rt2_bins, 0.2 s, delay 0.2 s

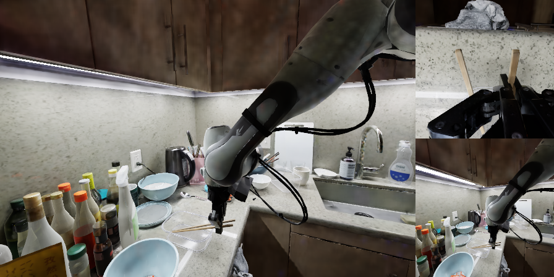R 558 122 79, -1 0 -100, -52 85 1, 6. Camera 174 445 478, 79 -59 -18, -60 -80 -3

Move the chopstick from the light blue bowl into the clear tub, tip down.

0 128 128 128 128 128 128 254
